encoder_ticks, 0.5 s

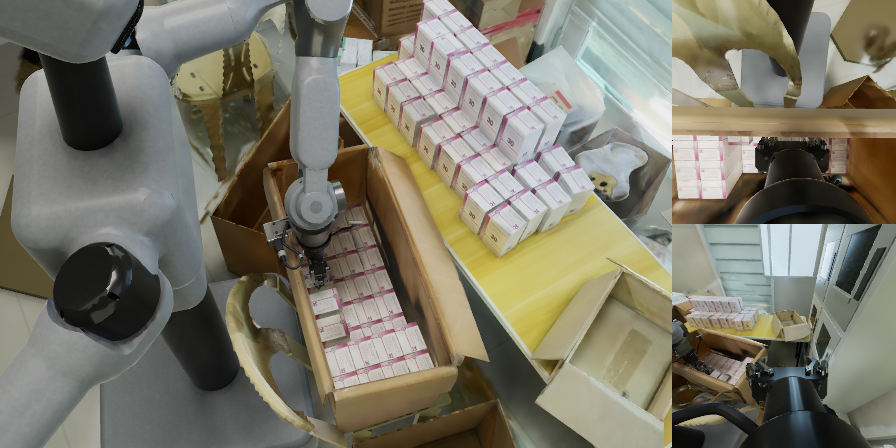R joints -131 51 109 122 49 -33 -53, 301 -445 280, 75 32 -58, 40 -92 2, 88. L joints 149 77 -73 -111 6 14 44, 271 36 -63, -1 1 -100, -8 100 1, 49. Camera 190 -550 1131, 11 51 -86, 98 -21 0
552,2634,3294,3436,2607,1677,1445,88,3745,2926,1219,784,2112,2209,2547,49

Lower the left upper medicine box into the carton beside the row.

552,2634,3294,3436,2607,1677,1445,88,3774,2917,1218,800,2142,2206,2545,64
